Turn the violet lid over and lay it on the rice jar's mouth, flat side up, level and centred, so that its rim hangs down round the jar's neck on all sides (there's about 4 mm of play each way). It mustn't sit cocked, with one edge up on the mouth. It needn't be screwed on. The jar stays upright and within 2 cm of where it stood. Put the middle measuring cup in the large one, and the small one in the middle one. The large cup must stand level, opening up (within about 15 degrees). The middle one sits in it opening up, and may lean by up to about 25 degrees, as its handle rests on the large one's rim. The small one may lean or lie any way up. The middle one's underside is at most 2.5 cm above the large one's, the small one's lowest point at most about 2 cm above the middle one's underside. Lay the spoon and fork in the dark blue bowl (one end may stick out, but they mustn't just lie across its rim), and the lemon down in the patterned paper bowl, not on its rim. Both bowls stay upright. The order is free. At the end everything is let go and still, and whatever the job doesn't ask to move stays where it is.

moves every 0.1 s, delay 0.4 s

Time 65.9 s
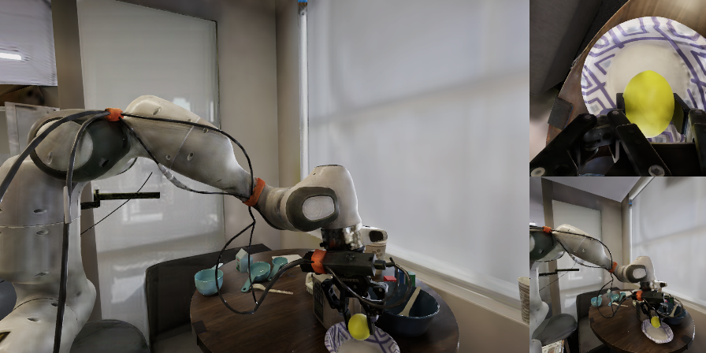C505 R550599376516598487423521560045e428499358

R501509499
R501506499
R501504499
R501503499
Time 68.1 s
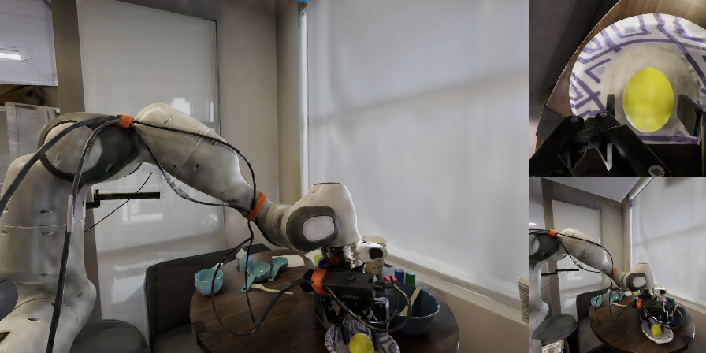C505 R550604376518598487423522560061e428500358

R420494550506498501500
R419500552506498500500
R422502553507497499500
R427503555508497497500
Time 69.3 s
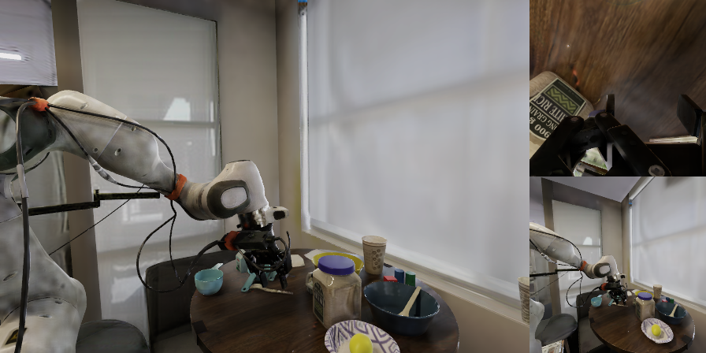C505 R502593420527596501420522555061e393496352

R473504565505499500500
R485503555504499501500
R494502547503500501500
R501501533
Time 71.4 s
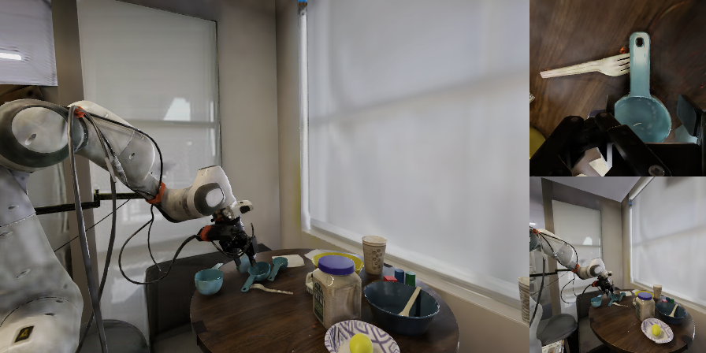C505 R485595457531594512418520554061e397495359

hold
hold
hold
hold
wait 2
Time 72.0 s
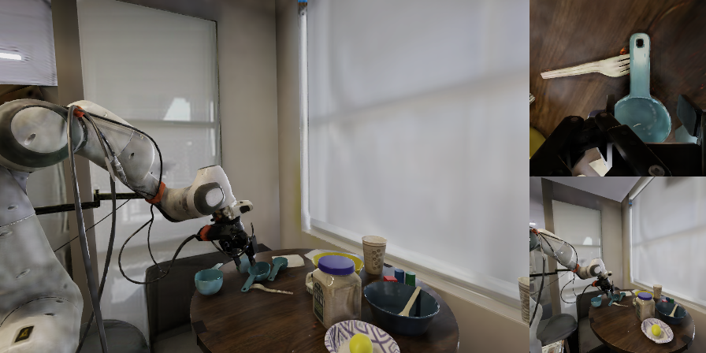C505 R485594457531594512419520554061e396495359

hold
R502511501500498500485
R505521502500497500485
R509531505500496500487
R512538509501496500500
R513536511502497501500
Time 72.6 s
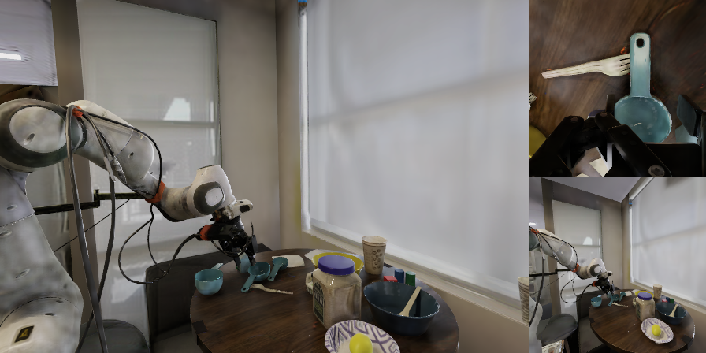C505 R485594456531594512419520554060e397495359

R511532512502498501500
R509523511
R507516511
R505509511503500500500
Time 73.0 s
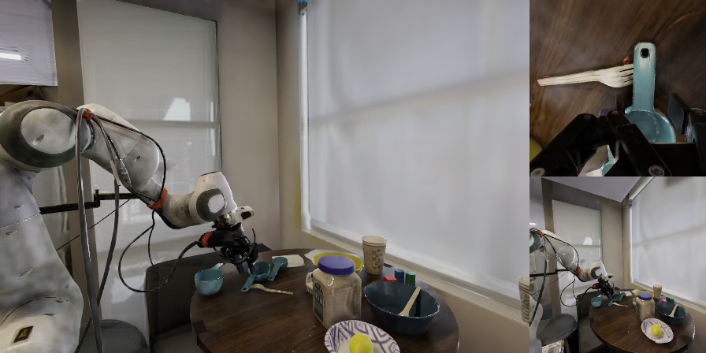C505 R487602456531594511417522551045e400495361

R504505510503500500500
R504503510503500500500
R504502509503500499500
R504502509503500499500
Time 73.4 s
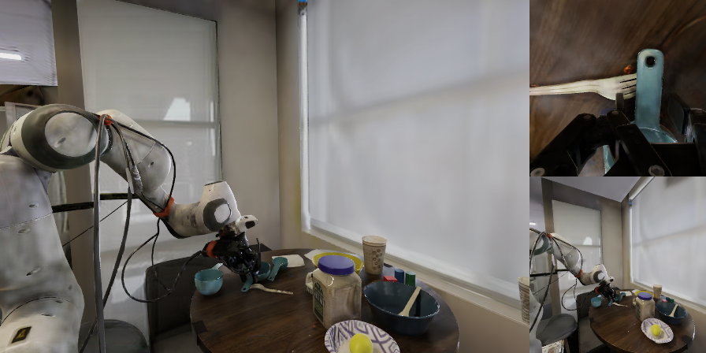C505 R488608456530595511416521550045e405496363

R504503509503500500500
R503503507
R502503505
R502501504
R501500503
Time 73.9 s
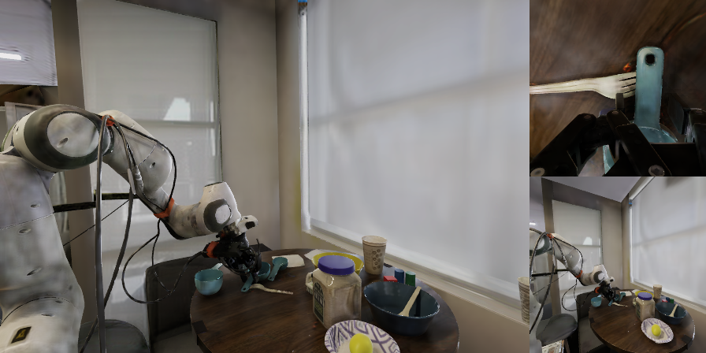C505 R488608457531594512416521551045e406496364

hold
hold
hold
hold
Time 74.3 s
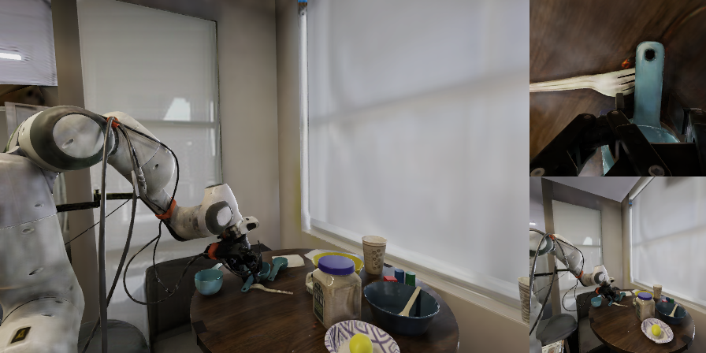C505 R489609458530594513416520551045e407496364

hold
R499500499500500500460
R499500499500500500460
R499500499500500500460
R499500499500500500465
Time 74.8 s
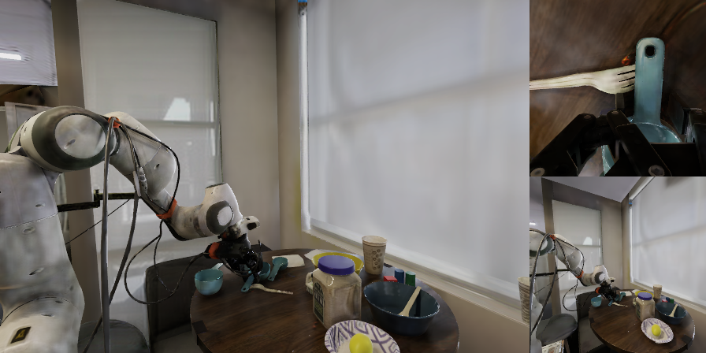C505 R489609459530594513416520551045e407496365

R499500499500500500474
R499500499500500500476
R499500499500500500476
R499500499500500500476
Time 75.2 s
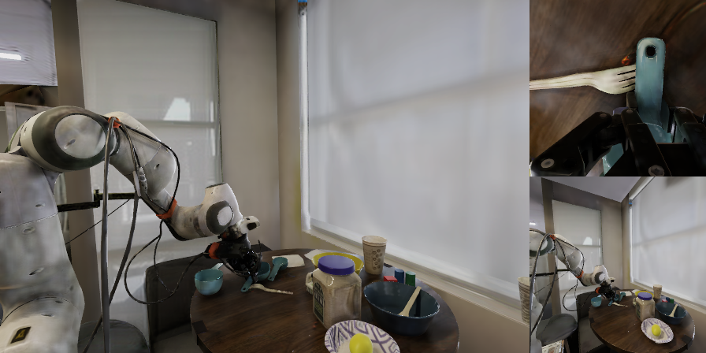C505 R489609459530594513416520551023e407496365

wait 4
R499489499
R499478499
R487458492495497500490
R475442485489493501490
R457436477481487504490
R444436471476483505490
R435447465474480508490
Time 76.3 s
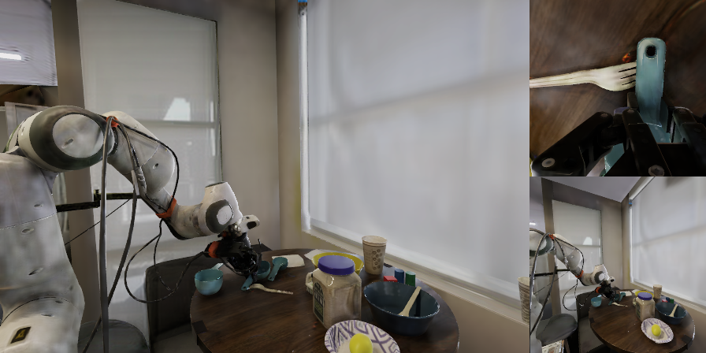C505 R489606458531594513417520551023e404496363

R431458462473479510490
R437476463476482511490
R444489466480484511490
R458502473486488509490
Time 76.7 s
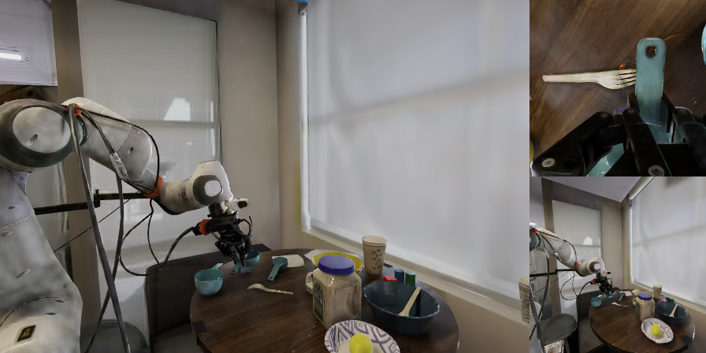C505 R475589451527596495410527535023e394496357

R470509479490491508490
R482509486494494506490
R489506490497497505490
R493501494498498504490
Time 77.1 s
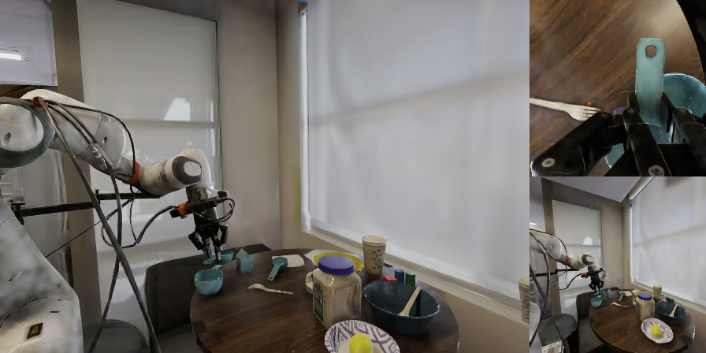C505 R458584441521595478404525514023e387496352

R494498496499498503490
R494497497499498503490
R494497498499498503490
R495497498
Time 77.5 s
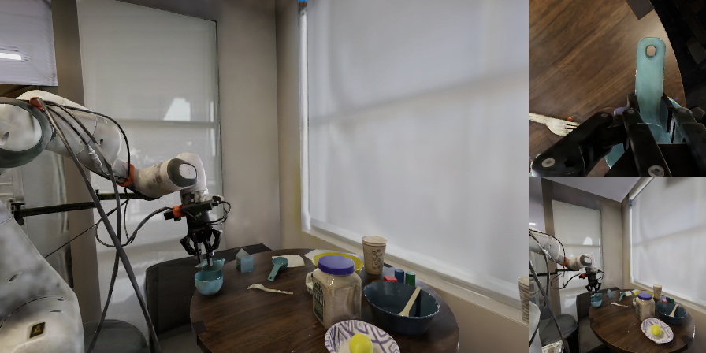C505 R455586438519595474403523510023e387497352

R497497499
R498497500
R500498501
hold
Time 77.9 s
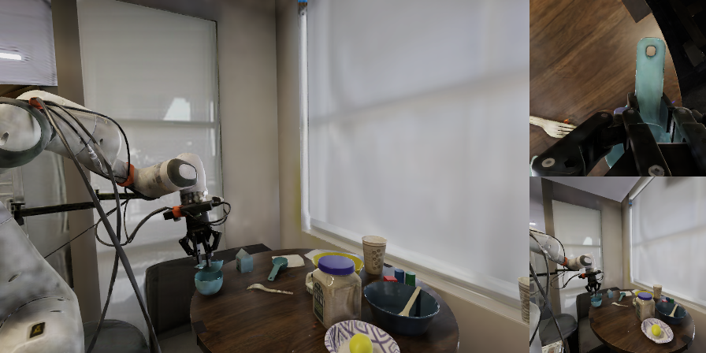C505 R454587437518595473403521509023e386497351

hold
hold
hold
hold
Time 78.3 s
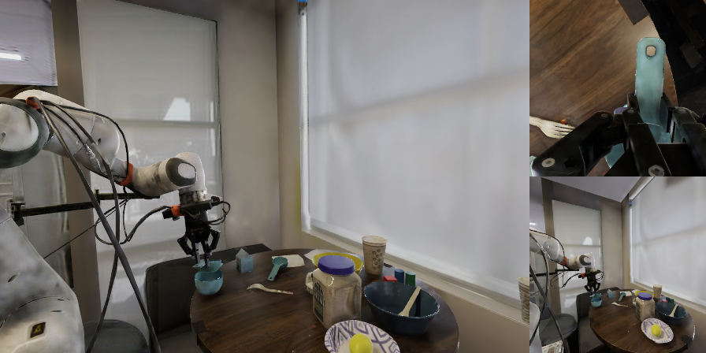C505 R453586437518595473402520508023e386497351

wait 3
R500511501
R500518501
R500524501
R501521501
R502521501
R502519501502501497490
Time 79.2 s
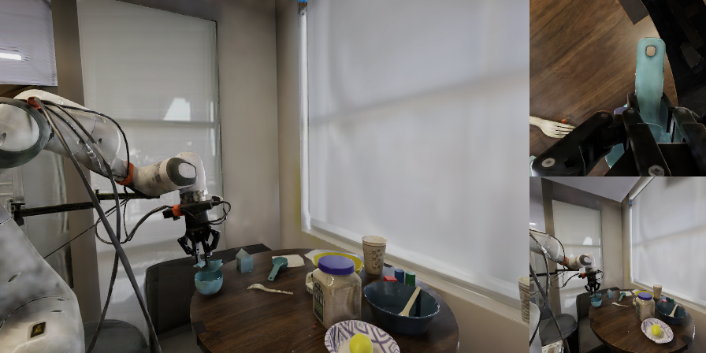C505 R453587437517595473402519508023e387496352

R502518501503501497490
R502516501503501497490
R502516501502501496490
R502516501502501496490
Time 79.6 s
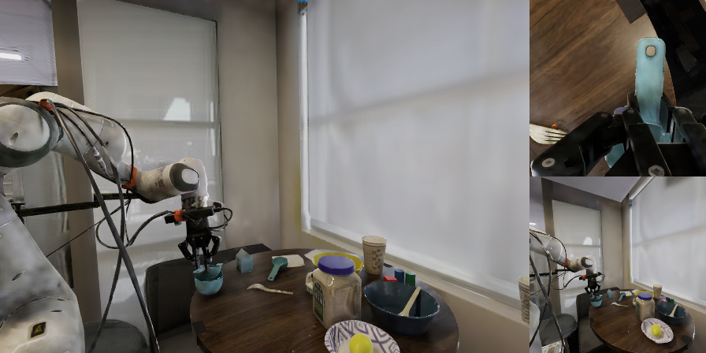C505 R453591437515595472402517507023e389496353

R502516501502501496490
R502514501502501496490
R502511501502501496490
R503508502502501496490
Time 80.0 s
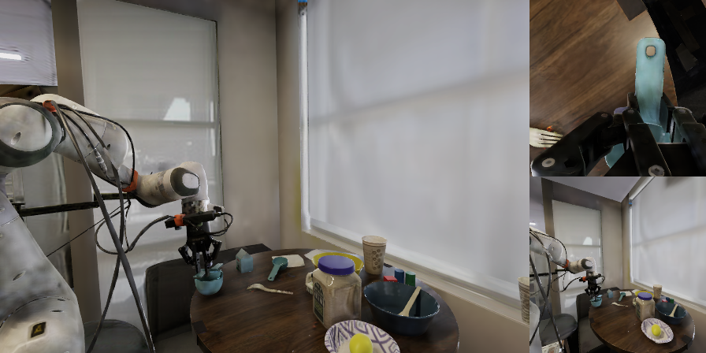C505 R453594437514595472402517507023e389496353

R503506502502501496490
R503506502502501496490
R503506501502501496490
R502505500501501496490
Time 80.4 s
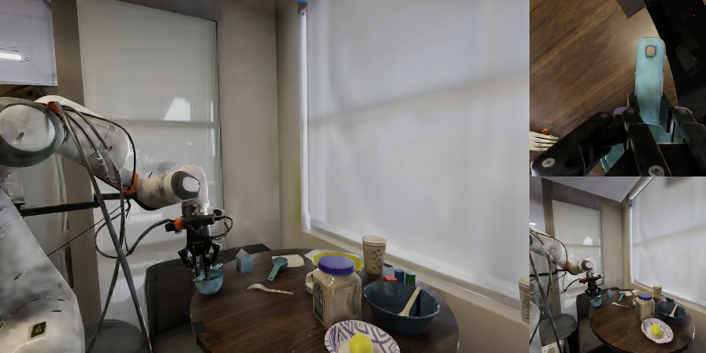C505 R453596437514595472402517507023e390496354

R502503499500500497490
R503501498
R503499498
R502498498
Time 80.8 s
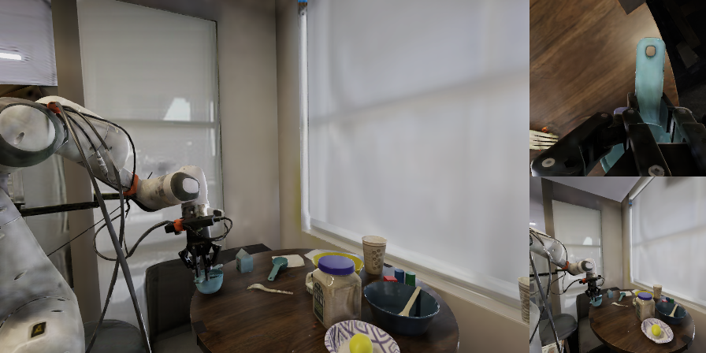C505 R453598438515595474402518509023e390496354

R502498499
R501498499
R501498499
hold
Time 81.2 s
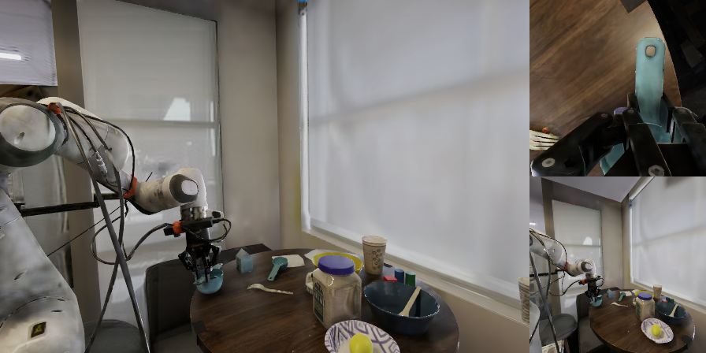C505 R453598438517595473402520508023e389496354

hold
hold
hold
hold
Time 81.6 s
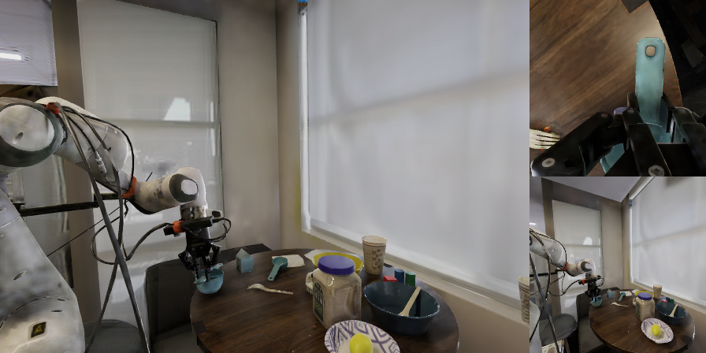C505 R453598438517595474402520508023e389496354

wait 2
R500499499500500500518
R500498499500500500518
R500487499500500500518
R499477499500500500512
R516469510503501501500
R532465522505501502500
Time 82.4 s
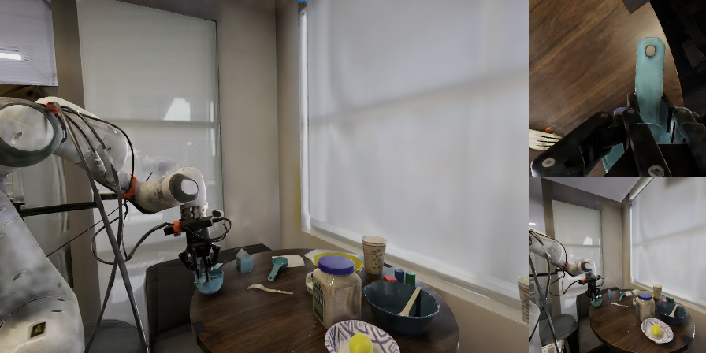C505 R453598437517595474402520509026e389496353

R553478534511503504500
R567494543514505506500
R576511551519506508500
R578521556521507509500
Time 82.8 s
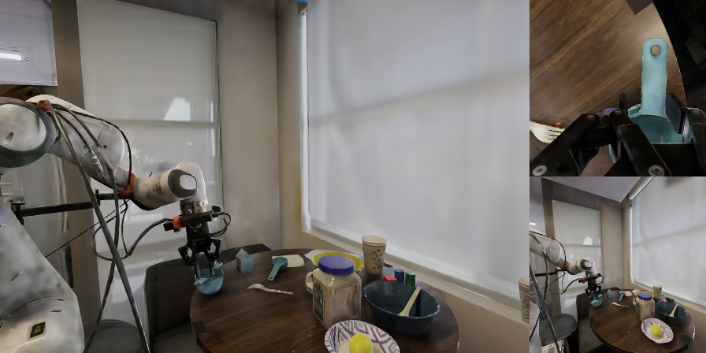C505 R456591439520595477403523510041e389496353

R577525559523507511500
R576525560523507511500
R569520556520506510500
R563516552517505509500
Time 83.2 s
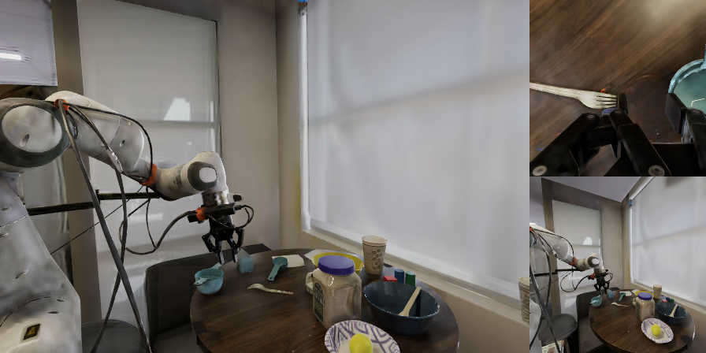C505 R477589449518598493404519520041e398496358

R550511545512503507500
R540507539509501506500
R524505529506500505500
R513504521504500504500
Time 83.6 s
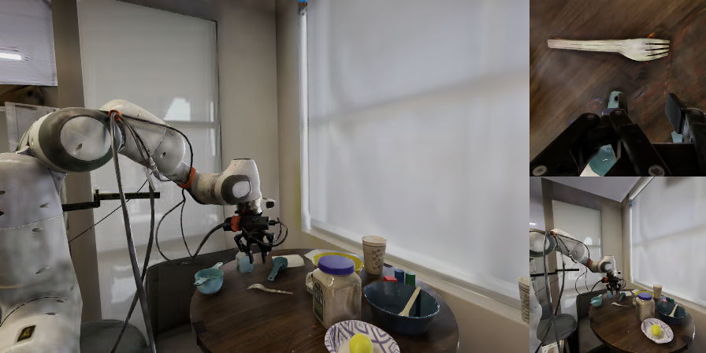C505 R499594462511599513405507529041e414497366

R506504514503500503500
R502504510502499503500
R501504509502499503500
R501505508502499503500
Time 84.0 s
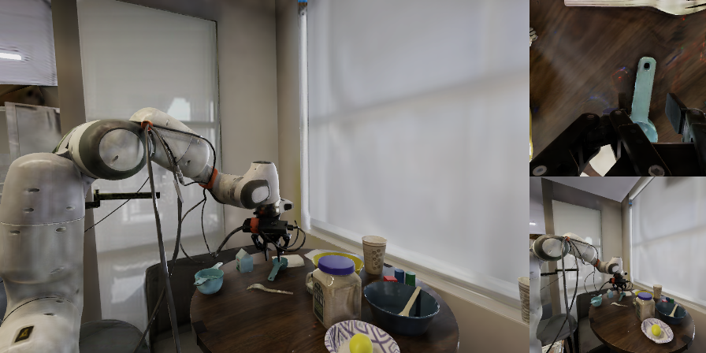C505 R508595468509598518405503531041e423500371

R501505507
R501505505
R500503504
R499501502
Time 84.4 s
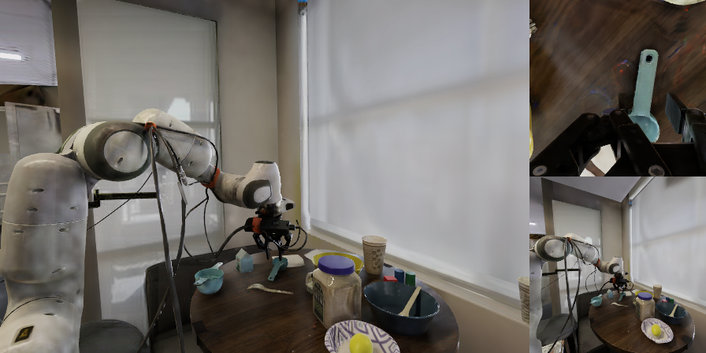C505 R509594470508598520405501531041e424500372

hold
R499498499
R499498499
R499499498
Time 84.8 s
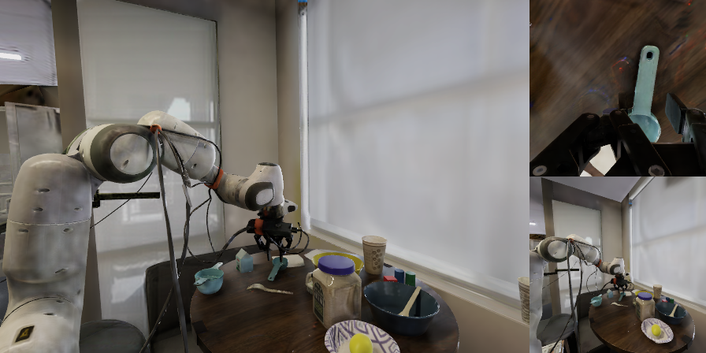C505 R509596471506598521405500531041e426501373

R499499498
R499499498
R499499498
R498499498
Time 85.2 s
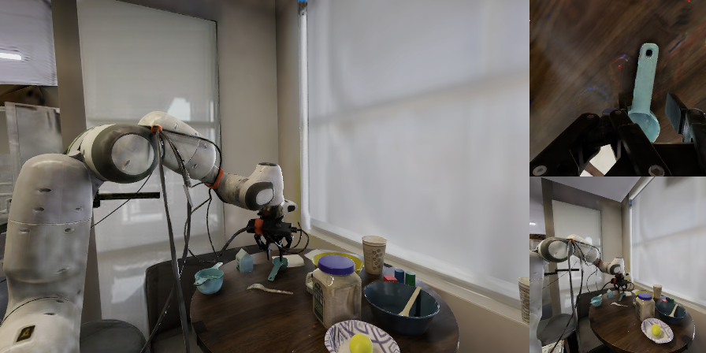C505 R509595472507598521405500531041e426501373

R498499498
R498499498
R498499498
R498500498
R498500498
R498501498
R499501498
R499501498
hold
R498511502499504500500
R497520506500508500500
R498530509500510499500
R502537513500510498500
R506536513500507498500
R509532512500505497500
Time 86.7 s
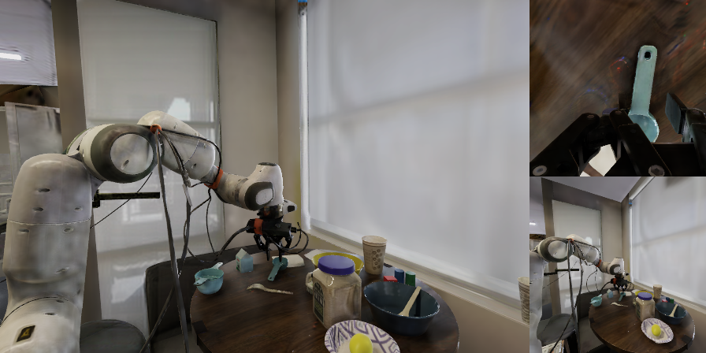C505 R508597471506598520405499532041e426501373

R511524510500504497500
R511517509501503497500
R510511508501502497500
R509507507501502497500
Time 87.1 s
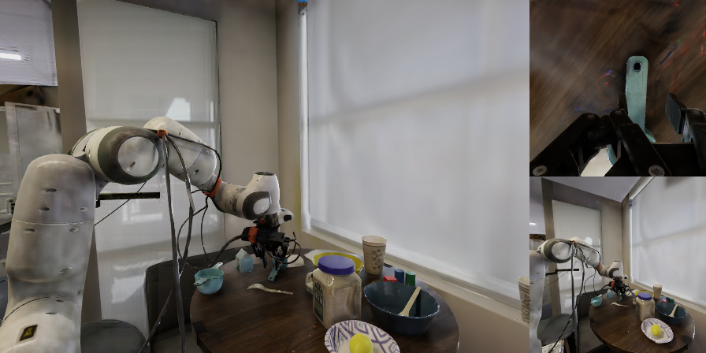C505 R506605473506598519408498538041e427502375

R508505506500502497500
R508504506500502497500
R508504506500502497500
R508504506501501497500
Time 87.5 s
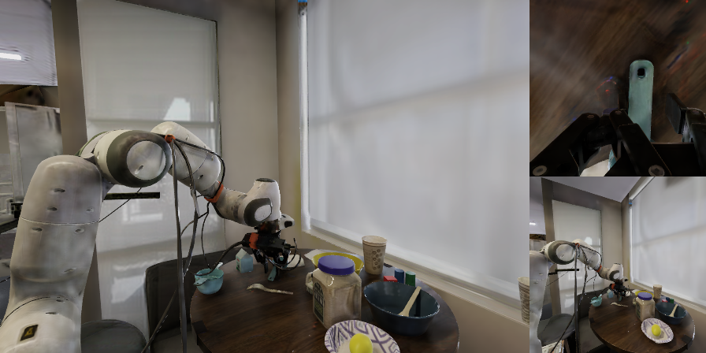C505 R507609473506598519408498539041e430503377

R507504506
R505503505
R503502503
R502500502
R501498502
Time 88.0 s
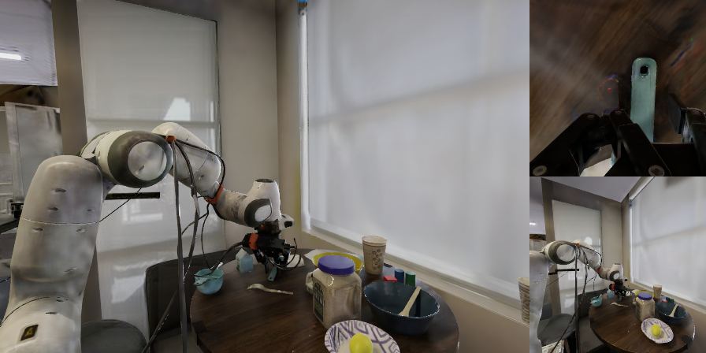C505 R508610474508598520408499540041e430504377

R501498501
R501498501
hold
hold
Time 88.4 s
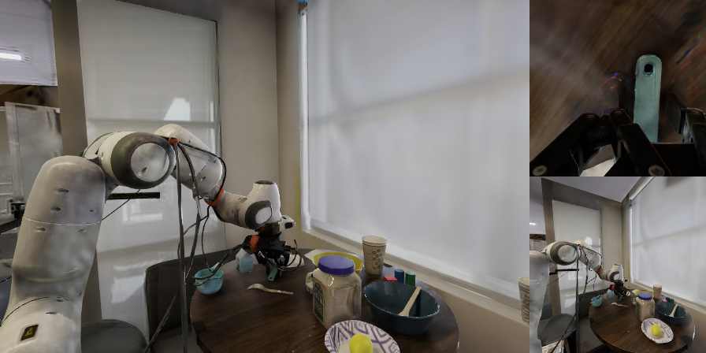C505 R509611475509598520409500541041e431504377

hold
hold
hold
R499500500499500500460
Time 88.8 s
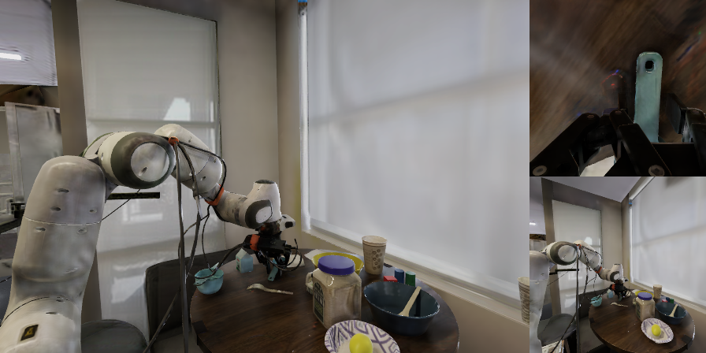C505 R509610475509598520409500541041e431504377

R499500500499500500460
R499500500499500500460
R499500499499500500470
R499500499499500501478
R499500499500501501479
R499500499500501501479
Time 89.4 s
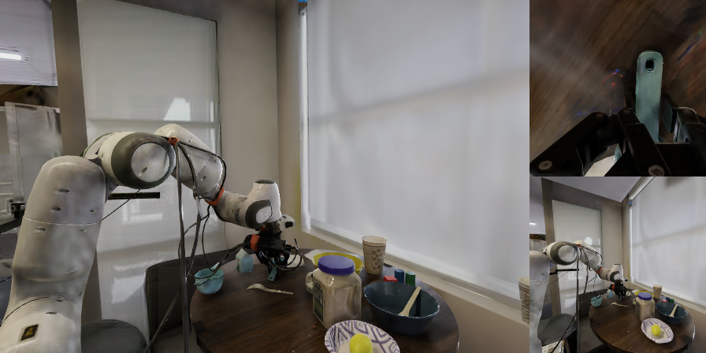C505 R509610475509598520408500540021e431504378

hold
hold
hold
hold
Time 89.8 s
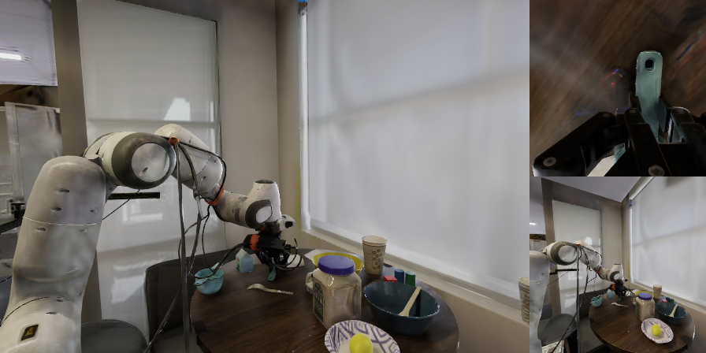C505 R509610475509598520409500541021e431504378

R499489499
R499478499
R491455492497491497490
R482436484494481495490
R467429471489466492490
R456430460485454489490
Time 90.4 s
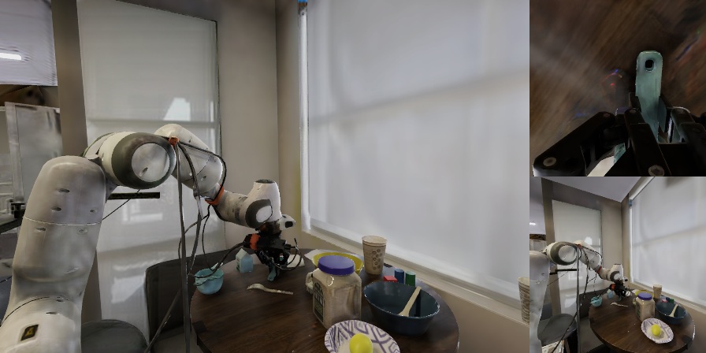C505 R509609475508598519409500541021e429504377

R446445451481446489490
R441460446479442490490
R436479441478440492490
R435491438478439494490
